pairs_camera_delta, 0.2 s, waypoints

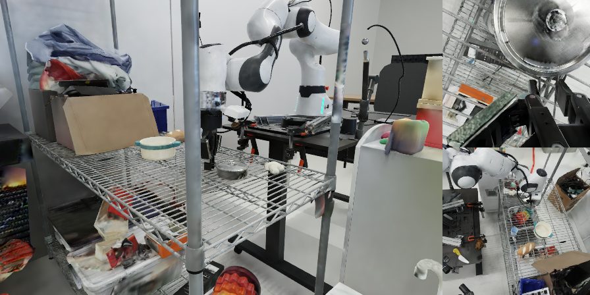R -36 53 854, -2 98 18, -30 17 -94, 20. Camera 293, 0 -97 -25

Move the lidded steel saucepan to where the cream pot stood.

position x=+2 y=-10 z=-2 rotation rx=+0.4 ry=+0.0 rz=-0.1 grip=-20
